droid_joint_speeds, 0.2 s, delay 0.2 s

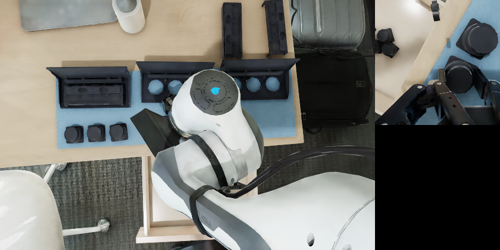R joints -2 42 16 -113 -4 153 86, 570 181 29, -6 16 -99, 94 34 0, 41. Camera 525 199 793, 6 -6 -100, -24 -97 4

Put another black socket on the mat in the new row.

[0.00, -0.02, 0.00, -0.01, 0.00, 0.02, 0.01, 0.35]
